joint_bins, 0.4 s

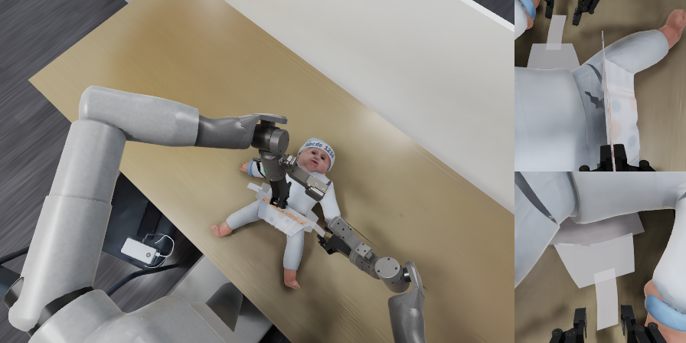R joints 57 38 -93 -68 34 6 41, 431 -84 37, 4 62 -79, 100 -5 0, 30. L joints -89 37 113 -84 -63 38 -49, 391 75 159, -21 -47 -86, -93 -16 31, 3. Camera 246 53 937, 21 18 -96, 67 -74 0

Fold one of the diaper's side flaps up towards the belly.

126 121 127 139 127 123 128 106 128 128 128 128 128 128 128 0
